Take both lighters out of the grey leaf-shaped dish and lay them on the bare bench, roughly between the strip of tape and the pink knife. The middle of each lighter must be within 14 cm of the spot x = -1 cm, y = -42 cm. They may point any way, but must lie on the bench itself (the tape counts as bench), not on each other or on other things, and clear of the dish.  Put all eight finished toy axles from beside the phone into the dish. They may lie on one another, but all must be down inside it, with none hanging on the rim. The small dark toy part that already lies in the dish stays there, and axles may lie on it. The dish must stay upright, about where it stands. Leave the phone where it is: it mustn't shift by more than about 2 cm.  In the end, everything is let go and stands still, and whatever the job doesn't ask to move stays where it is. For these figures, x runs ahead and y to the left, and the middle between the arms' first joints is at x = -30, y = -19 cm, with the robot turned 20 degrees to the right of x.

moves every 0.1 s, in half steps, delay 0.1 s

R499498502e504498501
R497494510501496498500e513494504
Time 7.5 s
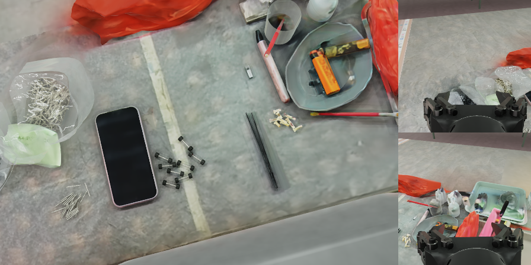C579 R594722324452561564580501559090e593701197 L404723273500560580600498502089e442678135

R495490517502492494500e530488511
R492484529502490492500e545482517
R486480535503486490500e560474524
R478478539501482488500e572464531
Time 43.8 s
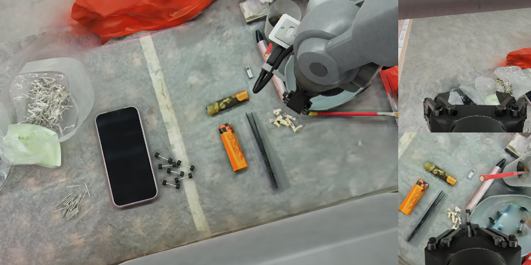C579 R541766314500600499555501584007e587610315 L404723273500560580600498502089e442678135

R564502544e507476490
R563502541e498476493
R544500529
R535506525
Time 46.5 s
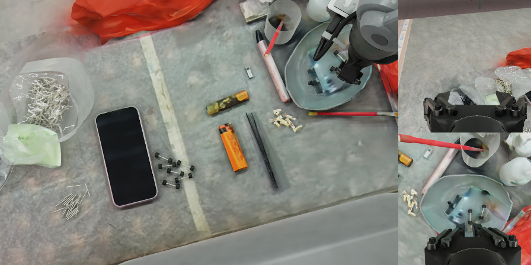C579 R561769327499600500553500585016e589607313 L404723273500560580600498502089e442678135

R445486461501492502500
R439492457501490504500
R439496457501492504500
R441496454499492502500
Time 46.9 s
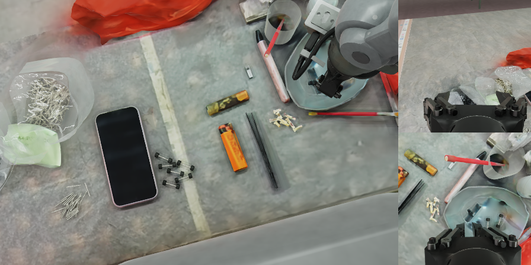C579 R550766321497600502549500587016e587605313 L404723273500560580600498502089e442678135

R438496455499492502500
R438498455499492504500
R440498456499492504500
R441498454501492502500
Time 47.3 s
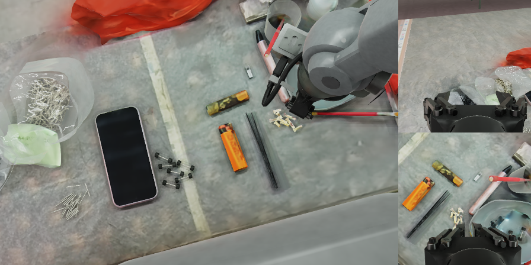C579 R539766313495600502545501589016e582607316 L404723273500560580600498502089e442678135

R438500455501490502500
R439502451499490504500
R440502456499492504500
R441500454499492502500
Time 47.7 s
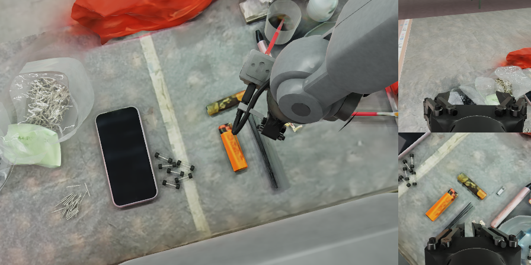C579 R527766305493600503541500591016e575610319 L404723273500560580600498502089e442678135

R441502454501490502500
R439502453501490504500
R441504452499492504500
R441504454499492502500
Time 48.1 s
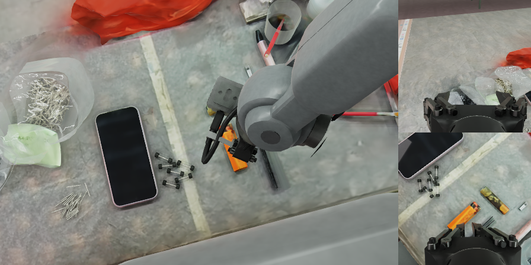C579 R515766297491600503536500593016e566614321 L404723273500560580600498502089e442678135

R441506454499490502500
R441506454501490504500
R445504459501492502500
R455504462499492502500e477538506
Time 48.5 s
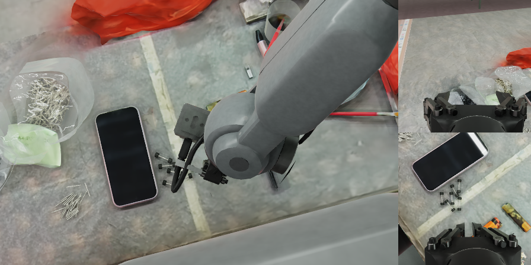C579 R504767289489599504532500595016e557620323 L404723273500560580600498502089e442678135

R461504470499494502500e493540504
R480504482
R483502487500498500500
R484502489
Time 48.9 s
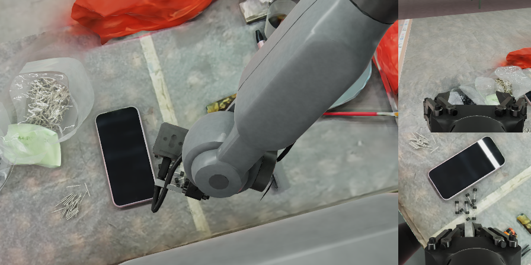C579 R498767285488599503529500596016e554625324 L404723273500560580600498502089e442678135

R481502486499496502500e506528502
R486502490e516530503
R490502491
R492500493
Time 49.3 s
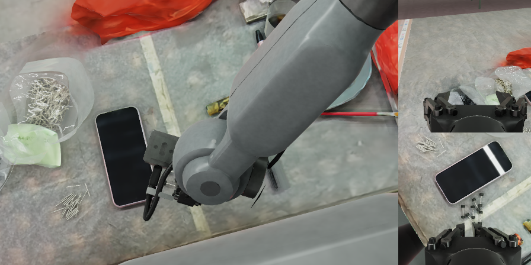C579 R494768282487599503527501596016e553629324 L404723273500560580600498502089e442678135

R493500494
R492500493502498501500e510524501
R491502495e515528500
R494502492
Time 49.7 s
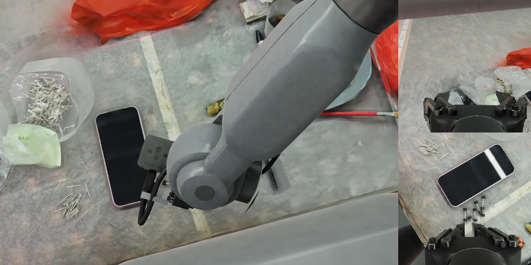C579 R493768281487599504526500597016e553631324 L404723273500560580600498502089e442678135

hold
hold
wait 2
R486508506
R470514510
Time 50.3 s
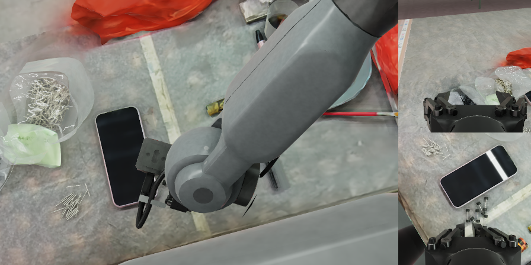C579 R492768281487599504526500596016e554634324 L404723273500560580600498502089e442678135

R469520508
R477524502e494536498
R488526499e505540497
R492526498
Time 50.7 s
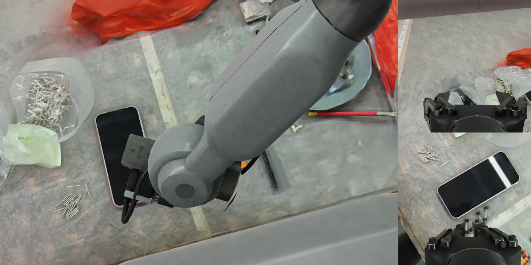C579 R487772283487599504526500597016e551638324 L404723273500560580600498502089e442678135

R498520499
R498514499
R499506496498500499484
R501502498498500499484e506510500
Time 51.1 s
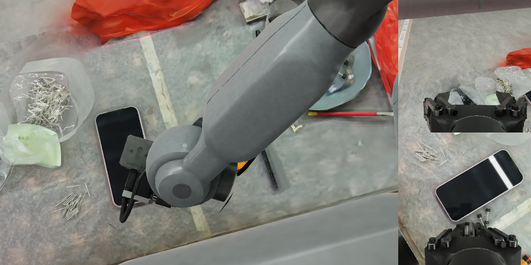C579 R486775283487599504527500596013e552642324 L404723273500560580600498502089e442678135

R501500498500500500491e508508500
R500500500500502500494
R499500498500500500494
R501500498500500500494
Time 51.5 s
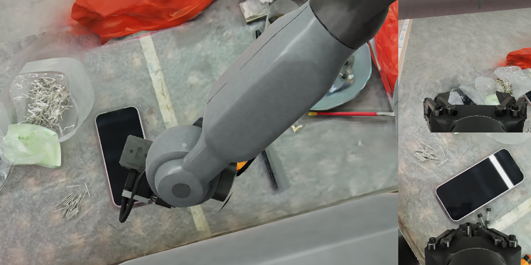C579 R486775283487599503527500596007e552643323 L404723273500560580600498502089e442678135

R500486500
R500472500
R498456501
R499448504
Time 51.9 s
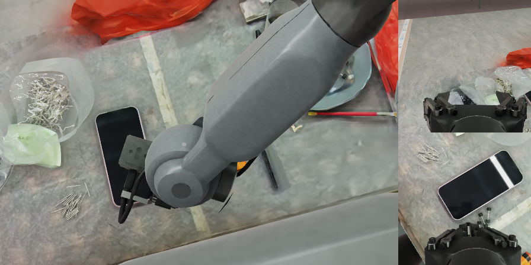C579 R486773282487599503527501596007e553641324 L404723273500560580600498502089e442678135

R499466504
R498486506
hold
hold
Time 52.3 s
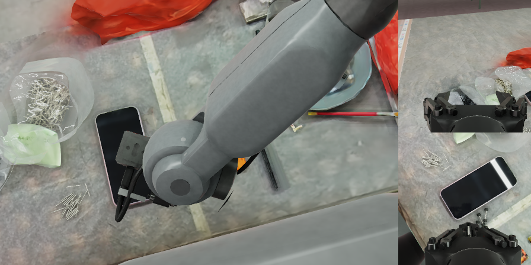C579 R486767282487599503527500596007e555637324 L404723273500560580600498502089e442678135

R521498514500508500494
R538498528499516498494
R553498540499520498494
R556496545499520498494
R559496546499520498494e556466495
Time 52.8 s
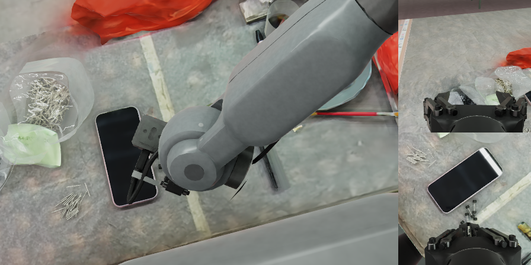C579 R493767287488599504536501593007e562635324 L404723273500560580600498502089e442678135

R559498546499520498494e550464492
R559498546499520498494
R560496544497520497494
R559496546497522497494
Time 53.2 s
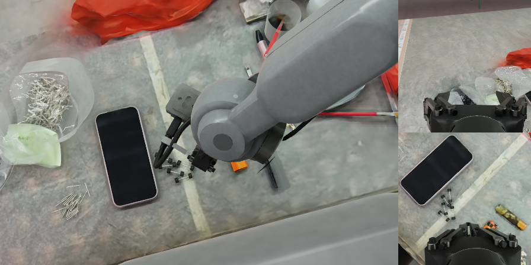C579 R504766296490599503548502588007e573629322 L404723273500560580600498502089e442678135

R561498549499522498494
R559498548499520498494e544472484
R559498548499520496494e538470484
R557498554501520496494
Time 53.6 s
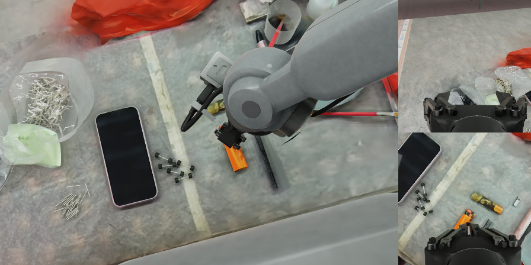C579 R515766304492600502559503580007e583625319 L404723273500560580600498502089e442678135

R556500550499520498494
R559500548499522498494
R558500552499522498494e530476484
R556500550499520498494e521474485
